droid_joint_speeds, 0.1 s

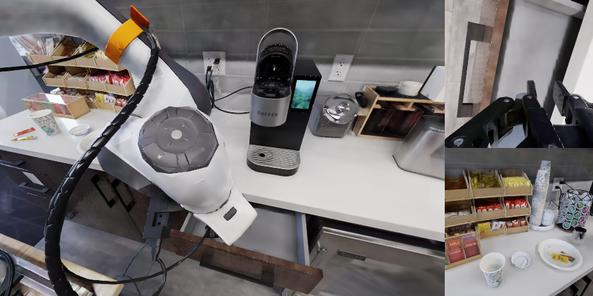R joints -46 19 -18 -126 48 142 -27, 302 -488 89, 38 6 -92, 89 24 38, 26. Camera 57 -590 495, 75 26 -61, 31 -95 -3

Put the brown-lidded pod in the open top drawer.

[0.30, -0.11, 0.02, -0.10, -0.34, 0.17, 0.47, 0.70]
